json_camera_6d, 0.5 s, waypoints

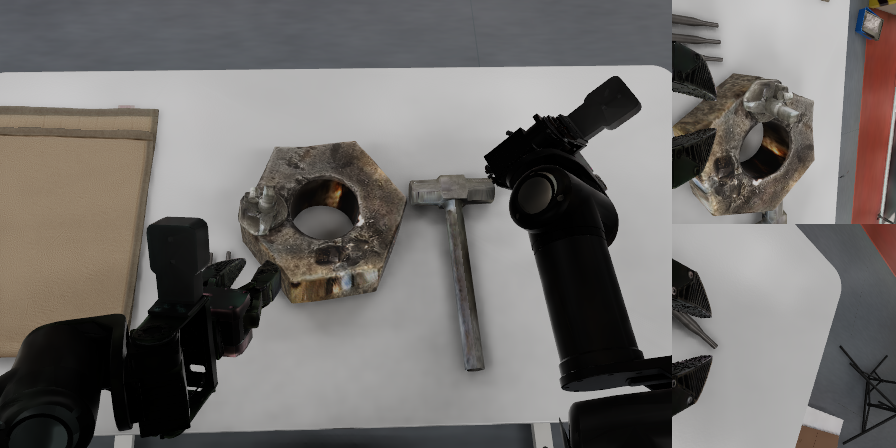R 382 -83 945, 61 1 79, 45 82 -36, 36. L -103 54 771, 20 -33 92, 98 4 -20, 27. Camera 864, 2 -42 -91
{"right": {"position": [0.382, -0.083, 0.945], "rotation": [0.650, -0.578, -0.494, 0.451, 0.816, -0.361], "gripper": 0.036}, "left": {"position": [-0.103, 0.054, 0.771], "rotation": [-0.026, -0.941, -0.337, 0.980, 0.043, -0.197], "gripper": 0.027}}

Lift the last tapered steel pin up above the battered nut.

{"right": {"position": [0.383, -0.081, 0.956], "rotation": [0.648, -0.578, -0.496, 0.452, 0.816, -0.360], "gripper": 0.036}, "left": {"position": [-0.104, 0.056, 0.773], "rotation": [-0.027, -0.944, -0.328, 0.979, 0.041, -0.200], "gripper": 0.028}}
